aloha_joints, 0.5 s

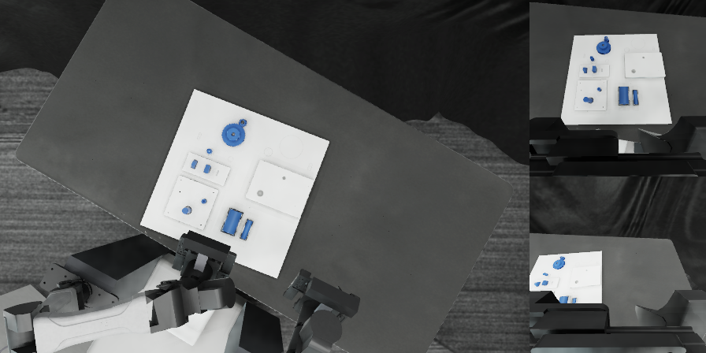R joints 1 73 73 -42 0 -1, 337 -246 227, 74 1 -67, 2 -100 1, 74. L joints -53 98 82 -56 -29 -55, 256 -6 129, 55 7 -83, 12 -99 -1, 74. Camera 442 -57 1194, 4 2 -100, 47 -88 0
[-0.925, 1.705, 1.428, -0.973, -0.505, -0.957, 1.00, 0.012, 1.270, 1.266, -0.736, -0.001, -0.014, 1.00]

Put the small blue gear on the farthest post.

[-0.927, 1.680, 1.430, -0.979, -0.510, -0.953, 1.00, 0.012, 1.270, 1.266, -0.736, -0.001, -0.014, 1.00]
